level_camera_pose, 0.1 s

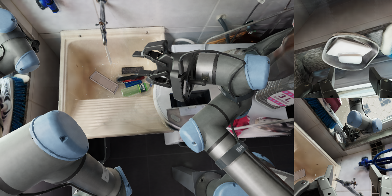R -3 511 249, -87 42 25, -25 -82 51, 59. L -549 791 419, -41 91 10, -24 0 -97, 55. Camera 980, 4 96 27, 100 -4 0
R499628312413542525475418551059 L363698355459591510476500403055

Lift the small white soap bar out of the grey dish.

R499628312413542525475418551058 L362699355459591510476500403056
